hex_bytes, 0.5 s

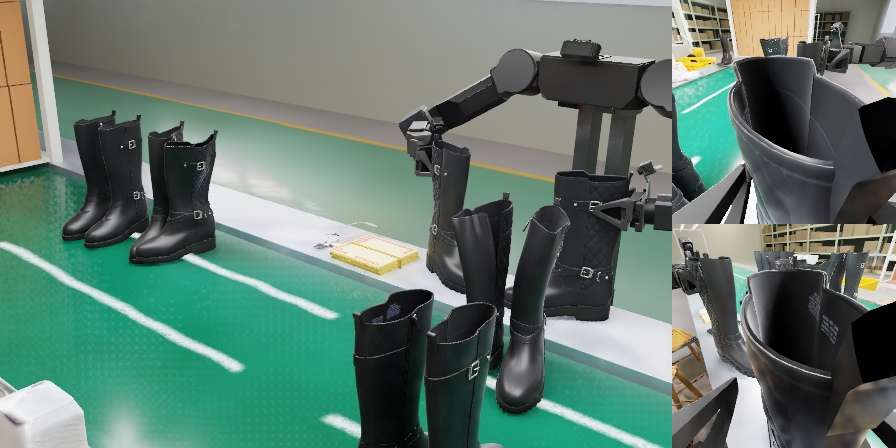R 275 515 1796, 23 14 -96, -97 3 -23, 75. L 561 513 1512, -87 8 48, 48 -1 88, 53. Base. Camera 769, 0 34 94, 100 0 0

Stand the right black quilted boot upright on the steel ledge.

8538326227FF87F7E63FC800800800800800800E0F7FE803803
